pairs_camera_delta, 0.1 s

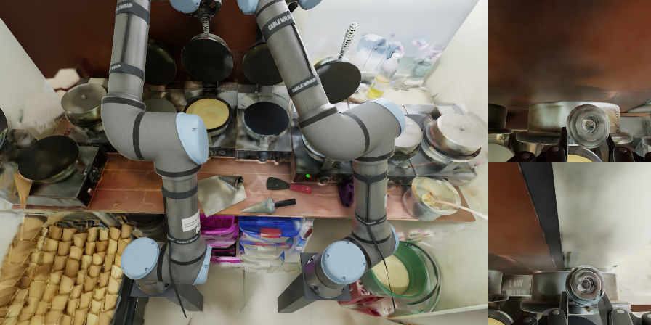R 106 -511 921, -1 11 99, 100 2 0, 32. L -141 -518 928, -1 11 99, 100 3 0, 32. Camera 1018, 2 -57 -82

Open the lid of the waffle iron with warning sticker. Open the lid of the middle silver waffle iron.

R: position x=+1 y=-17 z=+9 rotation rx=+0.8 ry=+0.0 rz=+0.1 grip=-10 | L: position x=+0 y=-17 z=+7 rotation rx=+0.4 ry=+0.1 rz=+0.0 grip=-9
